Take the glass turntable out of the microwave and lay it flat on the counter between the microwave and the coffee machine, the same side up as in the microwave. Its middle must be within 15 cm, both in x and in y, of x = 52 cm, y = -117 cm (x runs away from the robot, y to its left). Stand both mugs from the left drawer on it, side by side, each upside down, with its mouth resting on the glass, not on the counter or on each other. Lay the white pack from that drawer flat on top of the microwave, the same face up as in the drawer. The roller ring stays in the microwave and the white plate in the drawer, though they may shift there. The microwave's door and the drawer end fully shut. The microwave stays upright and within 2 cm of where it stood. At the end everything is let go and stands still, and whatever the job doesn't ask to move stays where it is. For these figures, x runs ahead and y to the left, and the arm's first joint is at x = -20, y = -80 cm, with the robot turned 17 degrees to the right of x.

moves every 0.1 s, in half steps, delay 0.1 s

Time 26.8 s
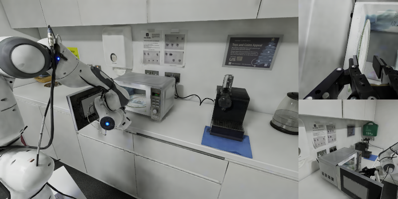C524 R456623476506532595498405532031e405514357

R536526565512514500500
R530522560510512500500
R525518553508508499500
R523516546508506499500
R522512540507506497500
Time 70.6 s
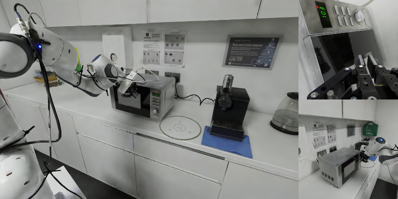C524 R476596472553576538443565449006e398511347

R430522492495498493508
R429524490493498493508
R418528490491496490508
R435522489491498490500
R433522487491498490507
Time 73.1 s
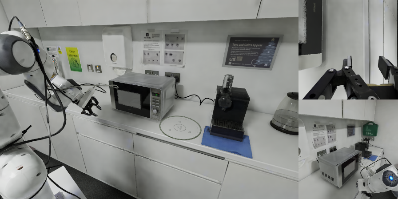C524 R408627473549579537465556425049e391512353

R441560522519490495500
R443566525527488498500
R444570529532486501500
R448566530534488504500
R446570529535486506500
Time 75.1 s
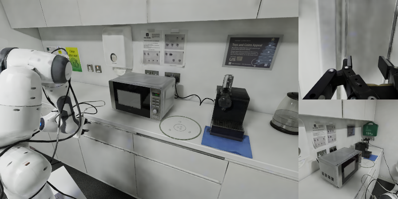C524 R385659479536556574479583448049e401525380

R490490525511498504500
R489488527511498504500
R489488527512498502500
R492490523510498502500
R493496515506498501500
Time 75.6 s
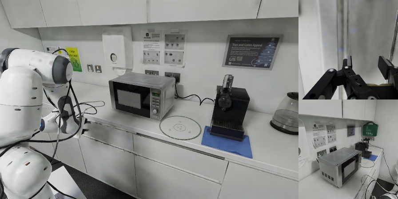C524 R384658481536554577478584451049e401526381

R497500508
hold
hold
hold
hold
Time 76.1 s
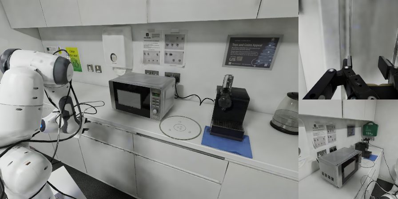C524 R384658482535553577478585452049e401527382

hold
R505506509
R511512520
R515518529
R517522533
R514526535
R512526537
R507520528
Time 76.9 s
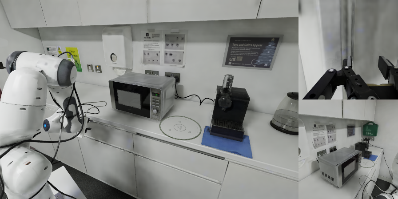C524 R387661487535552578478585453049e403529385

R506518523
R507516521
R507514521
R507514521
R503510517
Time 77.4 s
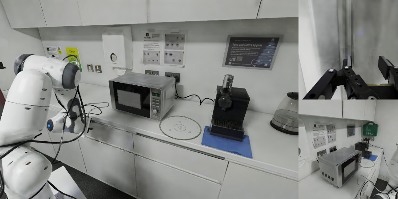C524 R389663491535552578477585453049e405532388

R502510514
R502508514
R502508514
R504508515
R502506511
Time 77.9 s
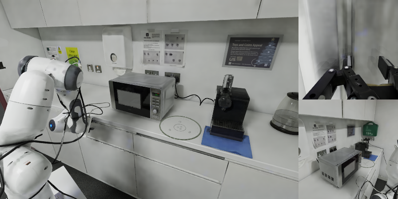C524 R390665493535552578477585453049e406534390

R501504506
R499502504
R497502504
hold
hold
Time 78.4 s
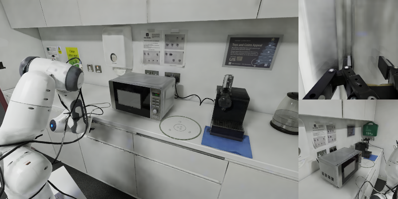C524 R390666494535552578477585453049e406535390

hold
hold
hold
R500502502
R500506500498500502500
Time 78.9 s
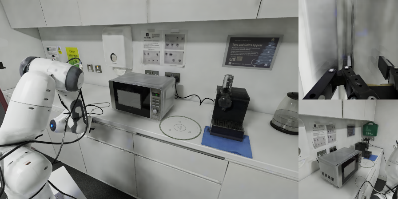C524 R390666494535552578479585452049e406535391

R498510500
R498514498495500503500
R495514491491500505500
R492514485489500506500
R490514478484500509500
R487514471480502511500
R481512458473502514500
R477512445469502515500
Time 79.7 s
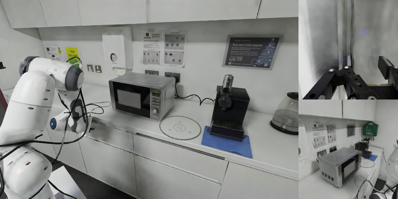C524 R389666493534557575477582448049e406534390

R468512426463500514500
R463508408459500513500
R456508391455502513500
R450506378454502510500
R444506365454502508500
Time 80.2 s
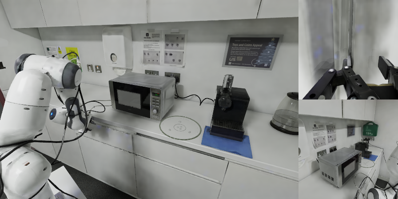C524 R386665486532573560471568433049e405530386

R441504356454502506500
R448504374463500504500
R449504372463500504500
R449502368461500503500
R457504383467502504500
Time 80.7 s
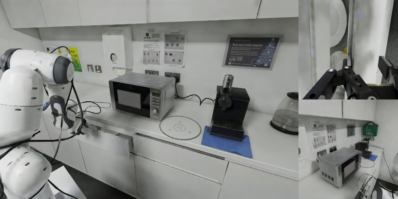C524 R379664472531585542469551420049e401525380

R454504377467502503500
R455502371467504501500
R463502382472504499500
R460502376472504497500
R461502370470504497500
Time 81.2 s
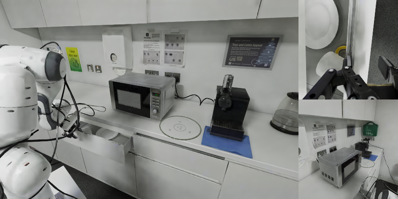C524 R371664458530591528468537413049e398521374

R469502381472504495500
R469502375476504496500
R469502371478504496500
R477502386482504497500
R476502380483504495500
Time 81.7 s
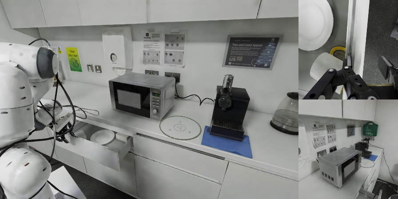C524 R364663445530594516466526410049e393518369

R474502376483506495500
R484502392485506495500
R483502387485504493500
R484502390485504493500
R490502401487504494500
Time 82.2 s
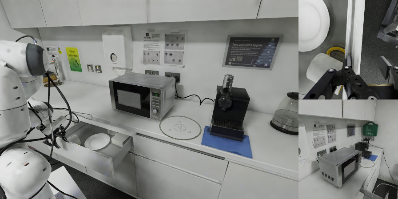C524 R357662432530595509465520408049e389516363

R492502405487504494500
R497502412489504494500
R503502425491504494500
R504502430493504495500
R507502432493504495500
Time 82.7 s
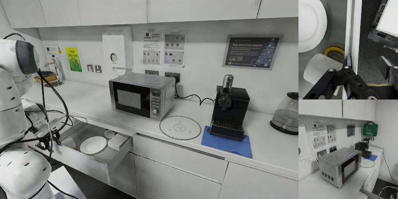C524 R353662424529595504464515408049e386514359

R509502437493504495500
R512502443495504493500
R513502445497504493500
R513502445497504493500
R515502450497504493500
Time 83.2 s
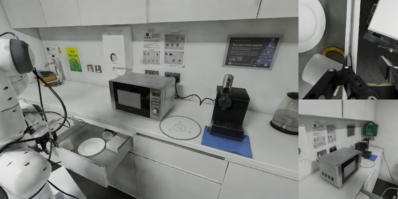C524 R352662420529596502464513408049e384513356

R515502450499504492500
R515502448499504492500
R516502452499504492500
R518502456499504494500
R519502461499504494500
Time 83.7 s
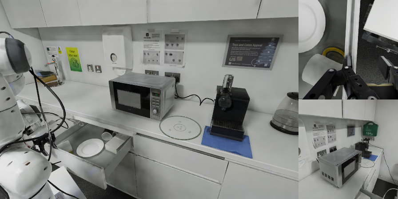C524 R350662417529596502464513408049e383513355

R521502463499504494500
R522502465499504494500
R522504465499504494500
R524504468499504492500
R523504471499502492500
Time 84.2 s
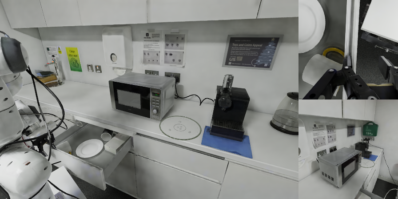C524 R350662415529596502464513408049e382513352

R522504479499504494500
R519504483499504496500
R515504486
R510504488
R508504489
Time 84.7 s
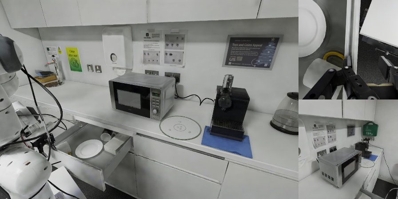C524 R352662414531595502463514408049e380512350

R506504491
R506504491
R505504493
R505504493
R505504493
R505504493
R505504493
R505504493
R505504493
R505504493
R504500499
R503498507
R504484511
R506470513
R507434519
R504402525500500498500
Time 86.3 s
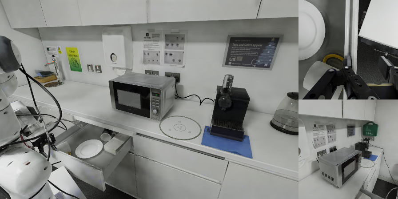C524 R354660413531595498460511409049e379512346

R500404536504508503513
R496416550507518505513
R495444556506530511522
R494470558501540516513
R492488559497546520520
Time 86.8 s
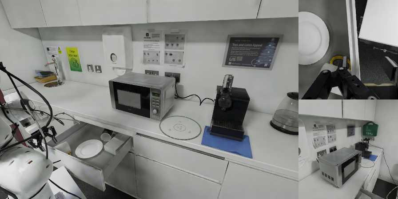C524 R355649415528596495448511415071e375511335

R492498561494550521512
R487504563492554523513
R483506564492556523507
R483506564490556521505
R483506566489556518500
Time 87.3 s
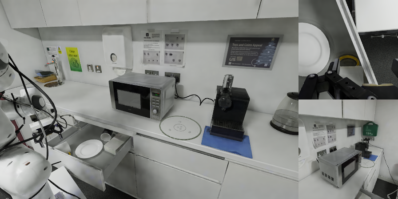C524 R355650421515598486423503437087e379511344

R485506566487556518500
R487506567487556516500
R489508567485556516500
R491508567485556514500
R491508567484558513500
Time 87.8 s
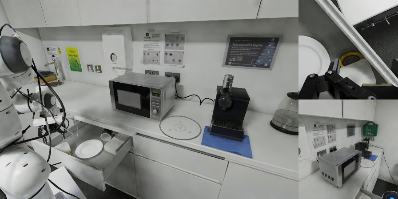C524 R354652426502597476406494466087e386513355

R492508570484558511500
R494510570484558509500
R496510570482558509500
R498512569483556507500
R500512569483556505500
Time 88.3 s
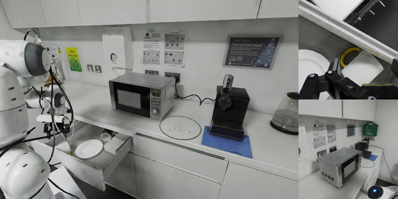C524 R353653433489594469401489501087e393516365

R502512569481556503500
R502512569481558503500
R504514570482558501500
R504516570482556501500
R505516568480556499500
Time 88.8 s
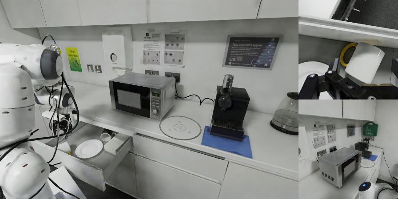C524 R352655439477591465407490536087e398520373

R505518568480556497500
R505522568480554497500
R507528564481552495500
R505550554485540495500
R504564545488530498500
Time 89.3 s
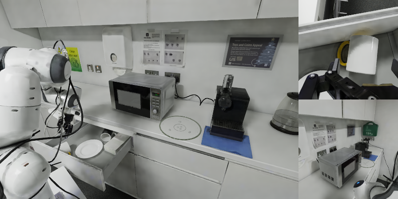C524 R352657445468588464423498564087e401525379

R505564539492520499500
R506564538498514500500
R508560538500510498500
R508554536502508498500
R510548536503506496500
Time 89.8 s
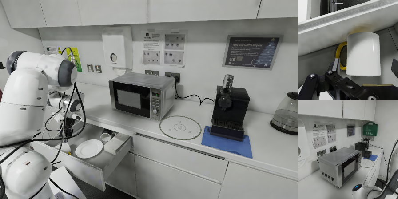C524 R350666445465586462427500569087e403529385

R512544537503504496500
R514542535503504496500
R516542535505504497500
R518542536505504497500
R518542536505504497500
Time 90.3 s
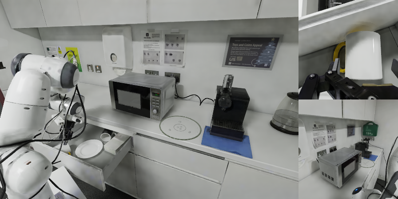C524 R349669445464585463428500570087e403532388

R521536534503502494500
R521530534503502494500
R521526534505502495500
R520524536505502495500
R522524536505502495500
